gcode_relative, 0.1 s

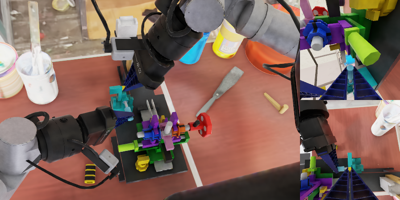R 427 63 269, 2 51 -86, 100 -4 0, 5. L 382 58 199, 22 -92 -34, 1 35 -94, 13. Camera 38 198 856, 49 -26 -83, -28 -95 14

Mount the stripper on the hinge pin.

T1 G91 G1 X-0.1 Y-0.1 Z-0.4 A0.0 B0.0 C0.0 S0.0
T2 G91 G1 X-3.3 Y0.9 Z0.1 A-0.1 B0.1 C-0.7 S0.0
